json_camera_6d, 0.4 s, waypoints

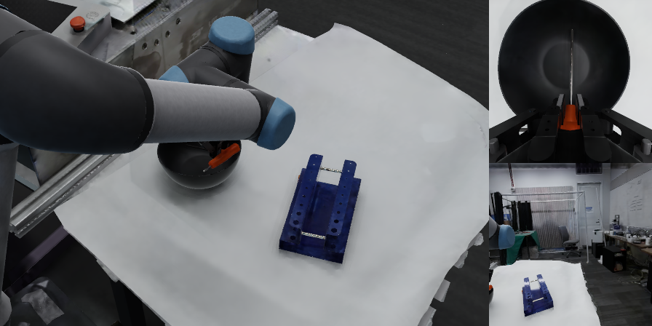R -50 -27 1284, -11 64 76, 69 -50 52, 14. Camera 999, 0 -69 -72
{"arm": {"position": [-0.050, -0.027, 1.284], "rotation": [-0.713, -0.582, 0.391, 0.693, -0.501, 0.518], "gripper": 0.014}}

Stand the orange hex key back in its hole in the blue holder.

{"arm": {"position": [-0.030, -0.067, 1.209], "rotation": [-0.859, -0.381, 0.342, 0.510, -0.696, 0.506], "gripper": 0.000}}
